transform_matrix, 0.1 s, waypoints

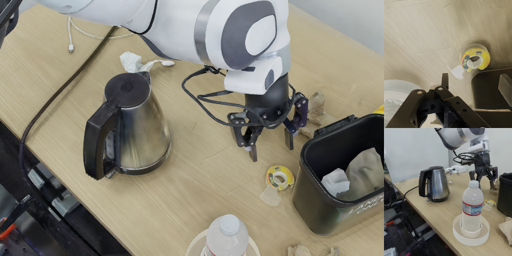R 542 -210 85, -13 -34 -93, 88 -48 5, 67. Camera 111 -408 792, 43 39 -82, 68 -74 0
matrix: 0.464 0.875 -0.135 0.542 0.807 -0.481 -0.342 -0.210 -0.364 0.050 -0.930 0.085; gripper: 0.067

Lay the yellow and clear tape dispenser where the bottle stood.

matrix: 0.496 0.861 -0.111 0.550 0.786 -0.499 -0.364 -0.216 -0.369 0.093 -0.925 0.082; gripper: 0.068
